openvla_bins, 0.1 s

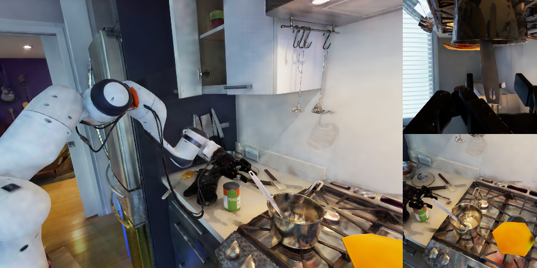R 183 163 746, 64 37 -67, 76 -21 61, 53. Camera 555, -7 -97 -24

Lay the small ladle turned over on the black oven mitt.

130 129 126 128 129 128 155
